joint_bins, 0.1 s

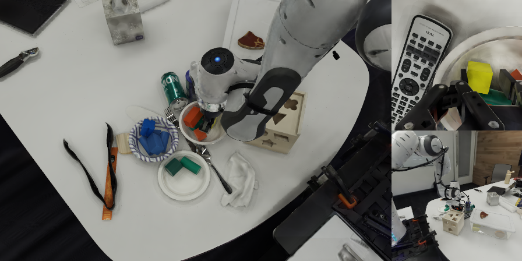R joints 18 53 -3 -113 -18 169 4, 555 160 33, 8 -8 -99, -47 87 -11, 45. Camera 219 508 918, 34 -30 -89, -65 -76 0

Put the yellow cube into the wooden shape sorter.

128 128 128 128 128 128 128 133
